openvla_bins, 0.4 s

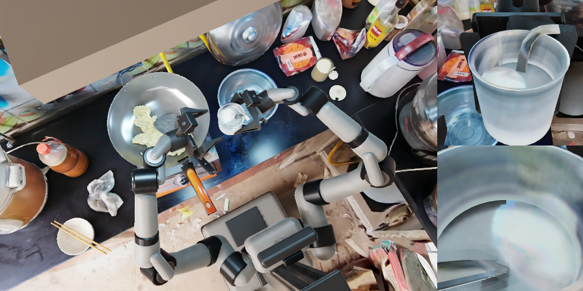R 39 -72 931, -83 50 23, -45 -86 23, 73. L -20 -56 878, 86 -37 37, 47 85 -23, 88. Camera 1231, 0 -27 -96

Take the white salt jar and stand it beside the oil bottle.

128 128 128 128 128 128 91 160 116 135 128 128 128 255
